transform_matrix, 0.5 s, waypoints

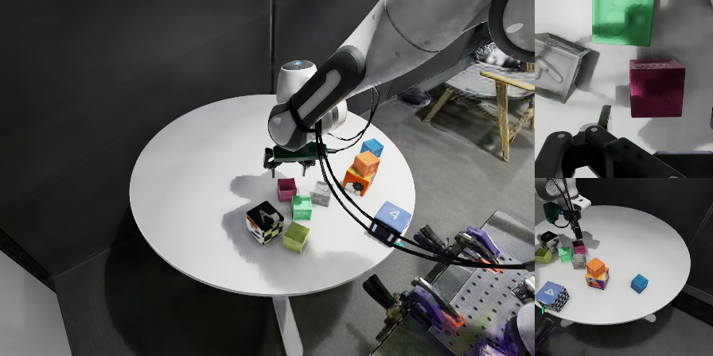R 650 53 84, 0 -1 -100, 56 83 -1, 88. Camera 218 488 676, 55 -45 -70, -62 -78 1
matrix: -0.826 0.564 0.003 0.650 0.564 0.825 -0.011 0.053 -0.009 -0.008 -1.000 0.084; gripper: 0.088

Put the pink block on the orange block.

matrix: -0.836 0.548 0.000 0.654 0.548 0.836 -0.013 0.058 -0.007 -0.011 -1.000 0.051
